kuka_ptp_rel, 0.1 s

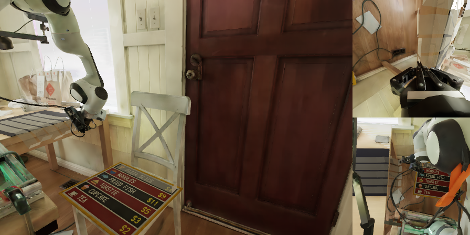R joints 21 48 4 -117 94 138 -74, 437 349 -30, -7 75 -65, -13 64 75, 2. Camera -20 -708 325, 77 57 -29, 59 -81 -1

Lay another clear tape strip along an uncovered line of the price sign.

PTP_REL {A1 -0.22, A2 0.07, A3 0.26, A4 0.04, A5 -0.11, A6 0.19, A7 -0.06}
GRIP(0.1)
